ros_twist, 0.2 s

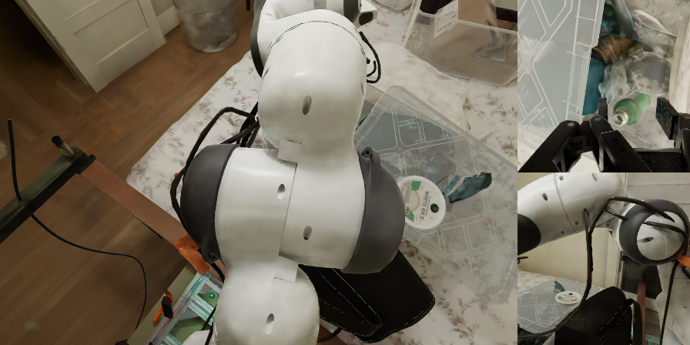R 623 167 368, 1 -36 -93, -12 92 -36, 51. Camera 84 53 965, 35 24 -91, 57 -82 0

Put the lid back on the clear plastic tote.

twist: {linear: {x: -0.111, y: -0.035, z: -0.048}, angular: {x: -0.81, y: -0.02, z: -0.33}}
gripper: {position: 0.050}
